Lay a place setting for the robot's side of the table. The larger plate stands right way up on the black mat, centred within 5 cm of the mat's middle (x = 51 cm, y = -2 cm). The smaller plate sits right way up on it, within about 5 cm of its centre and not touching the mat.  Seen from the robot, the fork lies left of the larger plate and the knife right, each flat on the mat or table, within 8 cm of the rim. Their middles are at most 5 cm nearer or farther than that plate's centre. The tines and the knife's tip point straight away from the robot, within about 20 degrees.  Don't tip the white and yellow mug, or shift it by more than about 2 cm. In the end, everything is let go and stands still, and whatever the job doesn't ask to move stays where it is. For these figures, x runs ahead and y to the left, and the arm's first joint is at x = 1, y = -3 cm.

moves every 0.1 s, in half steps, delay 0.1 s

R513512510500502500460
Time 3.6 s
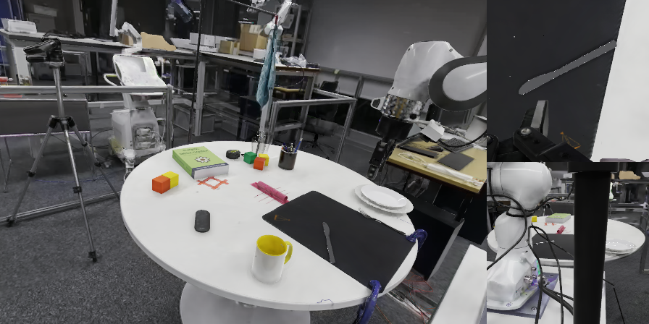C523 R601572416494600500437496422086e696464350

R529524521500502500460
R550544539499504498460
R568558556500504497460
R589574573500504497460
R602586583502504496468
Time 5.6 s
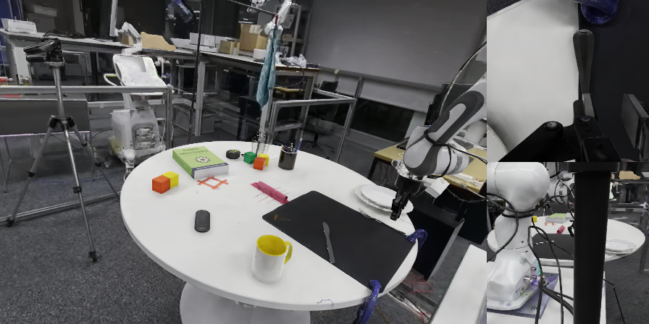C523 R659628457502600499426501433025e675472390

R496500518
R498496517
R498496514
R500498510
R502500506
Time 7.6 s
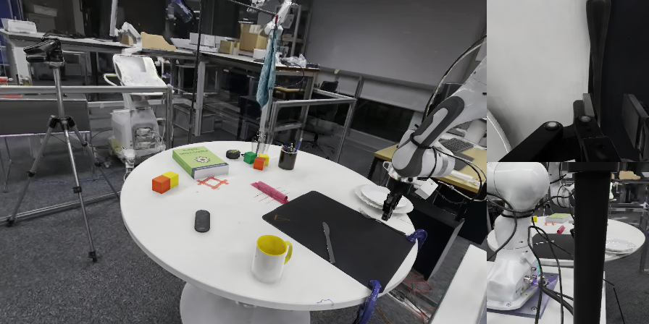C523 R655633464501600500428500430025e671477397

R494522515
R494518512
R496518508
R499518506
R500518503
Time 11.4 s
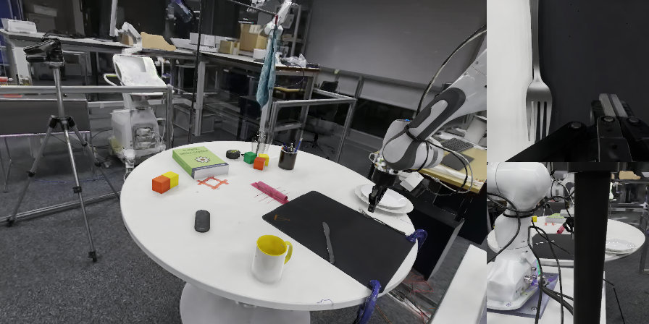C523 R637626462499600501430500429000e669475392

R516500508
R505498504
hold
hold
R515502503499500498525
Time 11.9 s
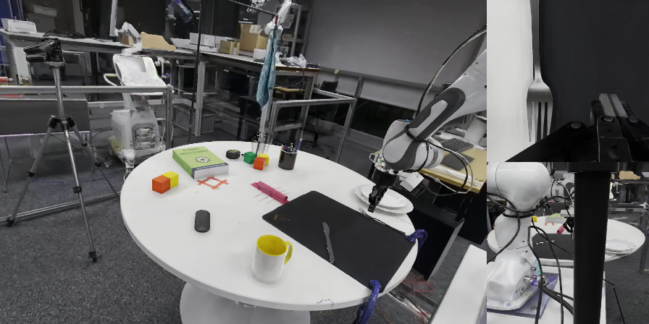C523 R638626463498600501429500429000e669475392

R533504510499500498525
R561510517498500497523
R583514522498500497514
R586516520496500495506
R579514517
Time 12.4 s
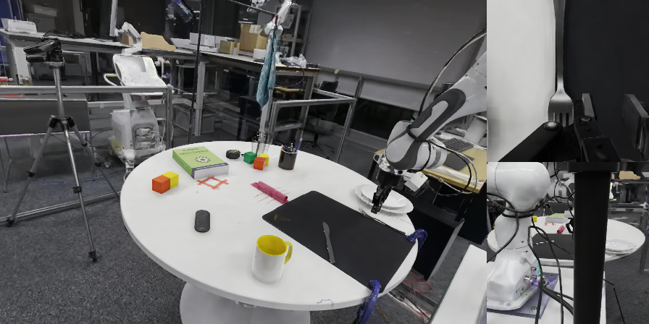C523 R646627465499600501429500430025e670475393

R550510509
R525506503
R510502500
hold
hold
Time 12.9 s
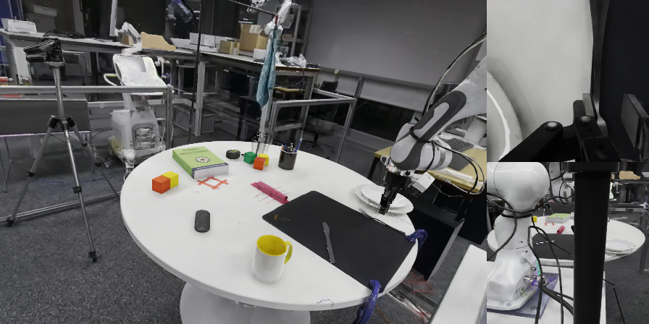C523 R653628467500600500429500430025e672476396

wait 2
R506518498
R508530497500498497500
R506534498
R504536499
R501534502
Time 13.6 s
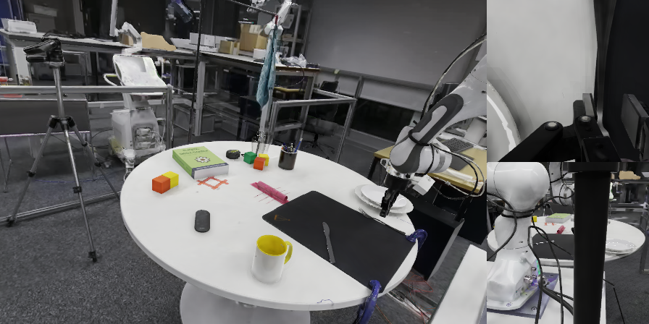C523 R655631466501600499430500429025e671477397

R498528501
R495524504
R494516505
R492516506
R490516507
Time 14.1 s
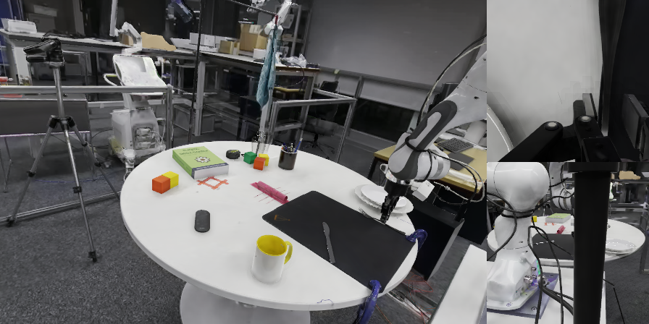C523 R656636466503600499430501429025e669479400

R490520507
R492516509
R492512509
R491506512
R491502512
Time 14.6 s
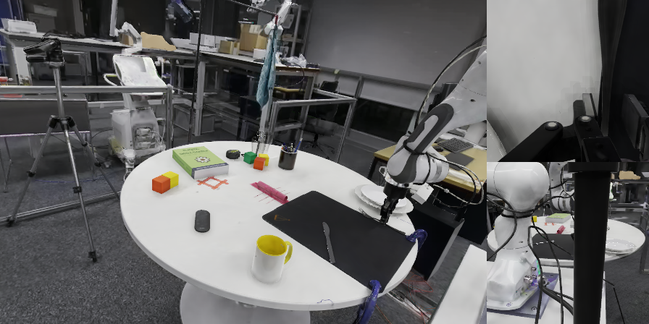C523 R656638465503600499430501429025e668481402

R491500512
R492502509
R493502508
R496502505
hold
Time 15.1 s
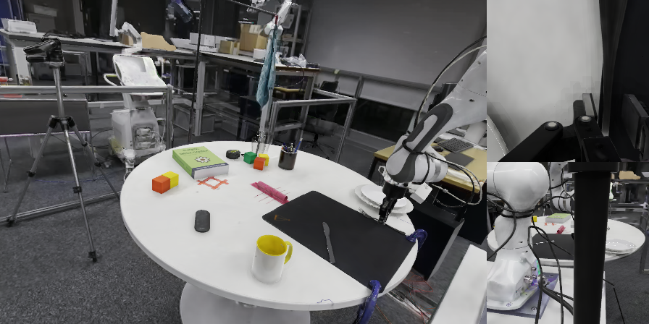C523 R655638466502600500430501429025e669481402

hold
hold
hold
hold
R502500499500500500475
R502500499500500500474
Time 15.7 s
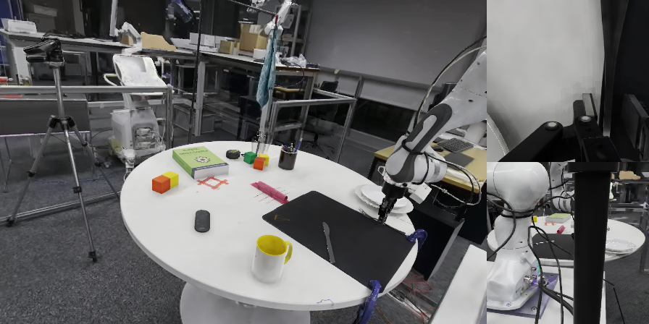C523 R655639467501600500430501429025e669481403

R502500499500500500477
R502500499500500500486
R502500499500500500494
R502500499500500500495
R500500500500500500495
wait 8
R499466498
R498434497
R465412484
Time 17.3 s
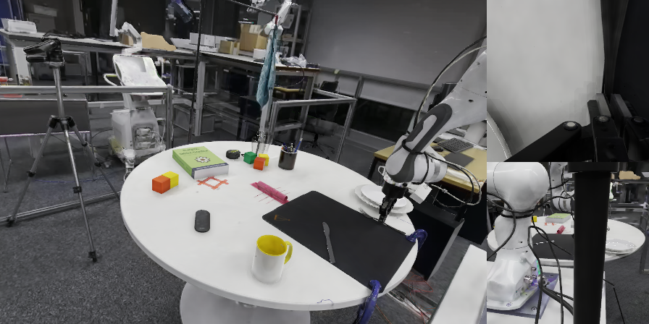C523 R655638467501600500430501429005e669481402

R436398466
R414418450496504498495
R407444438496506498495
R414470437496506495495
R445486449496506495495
